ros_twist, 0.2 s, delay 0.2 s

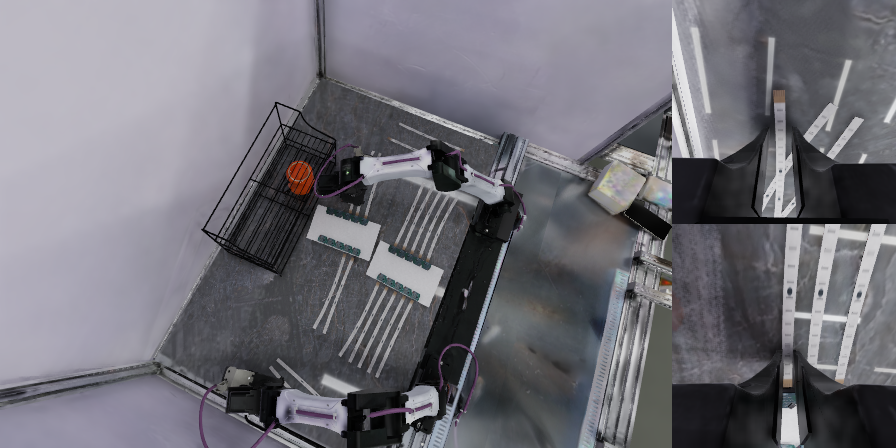R 433 -144 16, 2 -35 -93, -99 -15 3, 8. L 415 478 16, 32 3 -95, 13 -99 1, 19. Camera 305 291 1142, 12 -28 -95, -91 -42 1

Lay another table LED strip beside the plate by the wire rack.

right_twist: {linear: {x: -0.002, y: -0.002, z: -0.001}, angular: {x: 0.00, y: 0.00, z: 0.00}}
right_gripper: {position: 0.000}
left_twist: {linear: {x: 0.000, y: 0.000, z: 0.000}, angular: {x: 0.00, y: 0.00, z: 0.00}}
left_gripper: {position: 0.019}
